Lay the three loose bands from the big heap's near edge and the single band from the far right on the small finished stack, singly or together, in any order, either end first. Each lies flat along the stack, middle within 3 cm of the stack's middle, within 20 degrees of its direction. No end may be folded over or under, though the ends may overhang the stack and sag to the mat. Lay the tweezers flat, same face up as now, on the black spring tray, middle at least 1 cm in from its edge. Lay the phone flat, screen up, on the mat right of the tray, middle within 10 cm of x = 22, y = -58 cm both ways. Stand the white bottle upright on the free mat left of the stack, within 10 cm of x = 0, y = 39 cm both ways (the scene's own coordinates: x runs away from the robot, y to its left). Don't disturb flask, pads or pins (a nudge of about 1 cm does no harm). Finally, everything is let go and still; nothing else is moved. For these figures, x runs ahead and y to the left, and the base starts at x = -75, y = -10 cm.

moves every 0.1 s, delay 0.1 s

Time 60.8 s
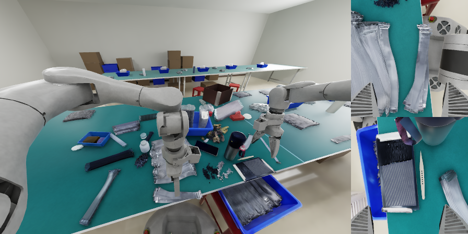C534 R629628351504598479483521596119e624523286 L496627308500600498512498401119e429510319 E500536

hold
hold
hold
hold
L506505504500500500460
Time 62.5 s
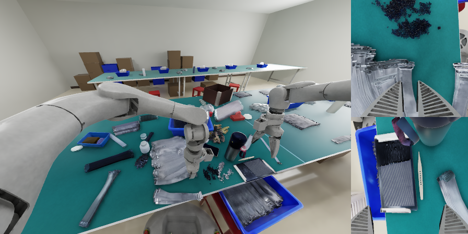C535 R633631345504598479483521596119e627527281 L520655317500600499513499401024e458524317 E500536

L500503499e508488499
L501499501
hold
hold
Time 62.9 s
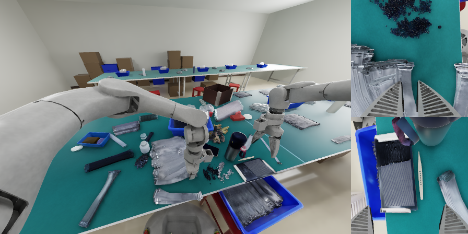C535 R633631345504598479483521596119e627527281 L520656317500600499513499401024e459522317 E500536

hold
L501500500500499500475
L501500500500499500475
L500501499500499500491
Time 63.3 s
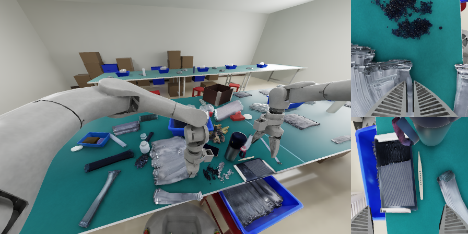C535 R633631345504598479483521596119e627527281 L520656318500600499514499401009e460522317 E500536

L500500499499500500492
L500500499499500500492
L499500500500500500492
hold
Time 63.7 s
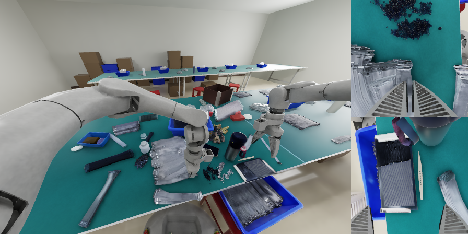C535 R633631345504598479483521596119e627527281 L521656317500600499514499401009e460522317 E500536

hold
hold
hold
L500491500
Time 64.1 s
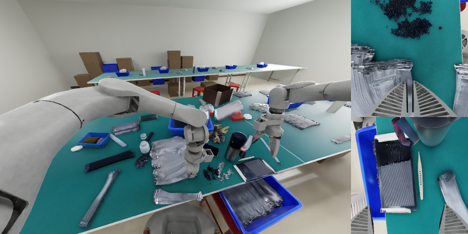C535 R633631345504598479483521596119e627527281 L520656317500600499514499401009e459521317 E500536

L499482500
L497474501e502468495
L495471502e502462493
L490464503
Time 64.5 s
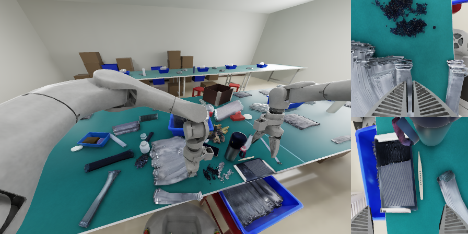C535 R633631345504598479483521596119e627527281 L519647316500600498514498401009e457513315 E500536

L482462499
L472461498501502500492
L464461497501505501492e468460485
L461462494501505501492e465459481
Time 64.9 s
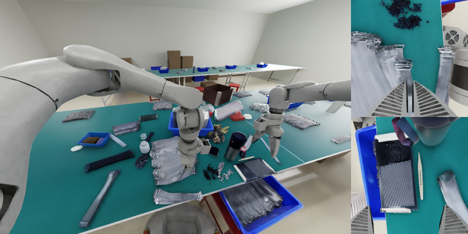C535 R633631345504598479483521596119e627527281 L509633313500600497511497401009e448500312 E500536

L462461498502505500492
L461461497501505500492
L460462496501505500492e457471472
L460463496501505500492e458472467
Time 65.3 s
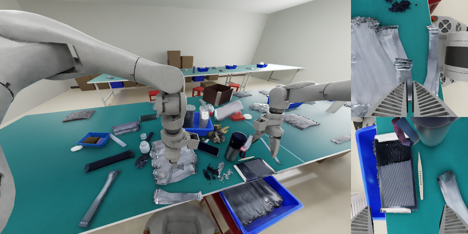C535 R633631345504598479483521596119e627527281 L494618310499600497503497400009e432489303 E500536

L462461497502504500492
L464468495502504500492
L466475492501503500492
L469482488500503500492e469492469
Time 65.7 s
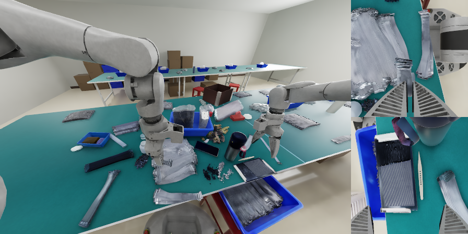C535 R633631345504598479483521596119e627527281 L480605307500600498497498400009e416483292 E500536

L473485488e473491468
L477487487501503500492
L477489488501503500492
L475490486501503500492
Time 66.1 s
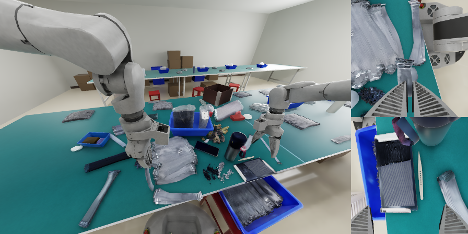C535 R633631345504598479483521596119e627527281 L470600301499600498492498400009e404483280 E500536

L474490485
L479491488501501500492
L486492494501502500492
L492496498e493498482
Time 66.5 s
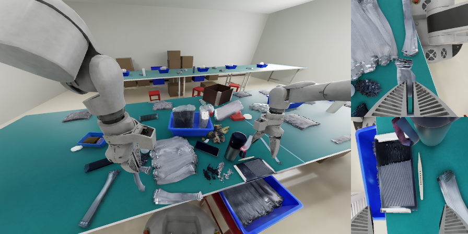C535 R633631345504598479483521596119e627527281 L461597296499600498489498401009e396484269 E500536

L498499499e499495490
L502497505
L501499502
hold
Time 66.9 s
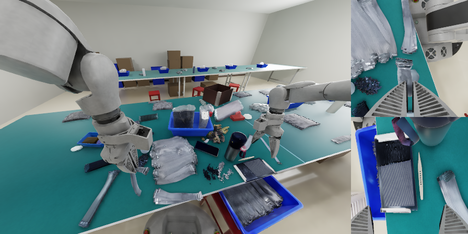C535 R633631345504598479483521596119e627527281 L460597296499600499489498401009e395484266 E500536

hold
hold
hold
hold
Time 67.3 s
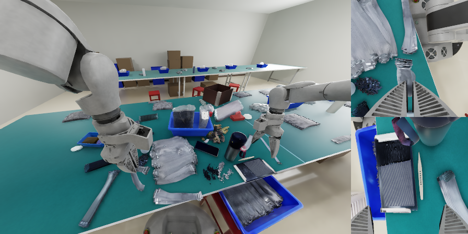C535 R633631345504598479483521596119e627527281 L460597296499600499489499401009e395484267 E500536

L507505500
L515510500
L520514502
L523517501e534477523
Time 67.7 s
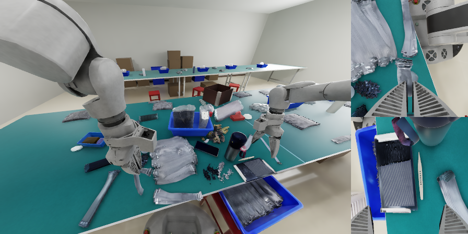C535 R633631345504598479483521596119e627527281 L466600295499600499489499401009e401480272 E500536

L526515501e540472519
L527510505
L527511504
L527513500
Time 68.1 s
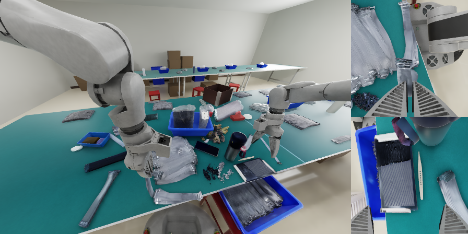C535 R633631345504598479483521596119e627527281 L477606295500600499489499401009e417472281 E500536

L527516499e544487515
L526519499e544491516
L529522499
L530525497
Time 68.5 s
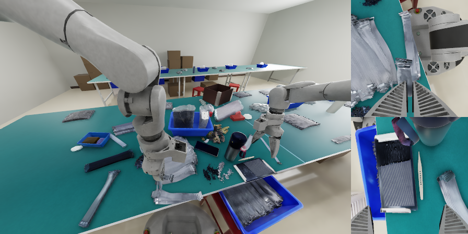C535 R633631345504598479483521596119e627527281 L488613295500600499489499401009e434470288 E500536

L533528496
L535529496
L534533495
L532535494e540528523
